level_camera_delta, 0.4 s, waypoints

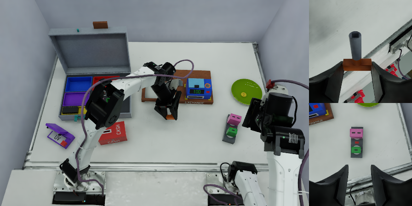R 351 723 338, 19 71 68, 95 3 -30, 38. L 75 892 435, 48 82 -30, 78 -56 -28, 46. Camera 976, 0 87 49, 100 0 0

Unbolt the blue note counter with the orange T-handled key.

R453502529507509510495 L505452510485477492488
